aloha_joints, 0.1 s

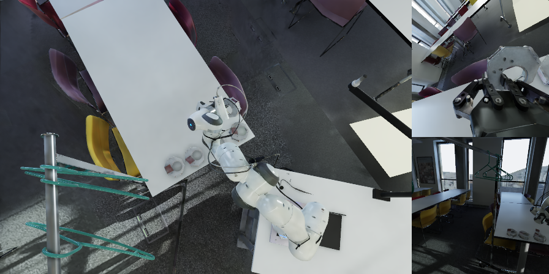R joints -16 60 -34 -77 -37 128 -31, 473 -620 129, -44 -72 -53, -50 69 -52, 36. Camera 469 -36 1442, 6 -25 -97, -98 -22 0
[-0.283, 1.042, -0.585, -1.337, -0.639, 2.239, -0.544, 0.41]

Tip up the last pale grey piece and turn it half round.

[-0.167, 1.251, -0.724, -1.204, -0.775, 2.078, -0.364, 0.01]
